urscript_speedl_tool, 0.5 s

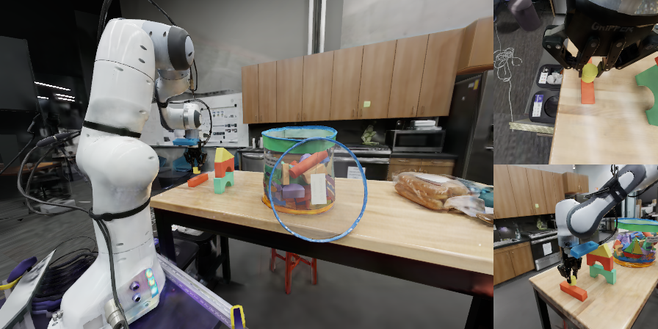R -291 220 980, -2 100 0, 94 2 -33, 38. Camera 308, -1 21 98, 100 4 0

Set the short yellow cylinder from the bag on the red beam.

speedl(in_tool([-0.001, 0.001, 0.001, 0.00, 0.00, 0.00]), a=5)
rq_move(254)
